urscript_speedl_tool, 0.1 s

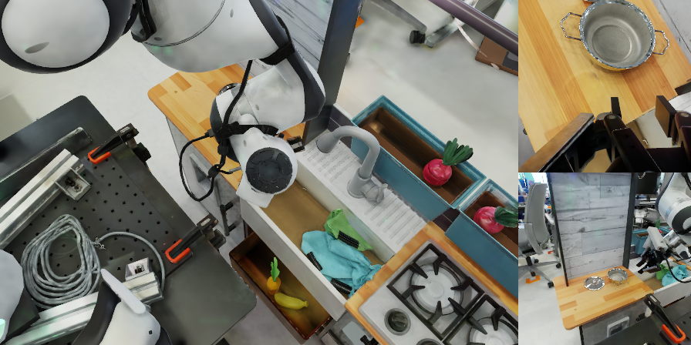R 28 812 492, 4 81 59, 94 -23 25, 40. Camera 881, 0 88 47, 100 0 0

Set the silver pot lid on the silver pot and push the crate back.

speedl(in_tool([0.093, -0.018, 0.053, -0.03, -0.01, 0.24]), a=5)
rq_move(141)
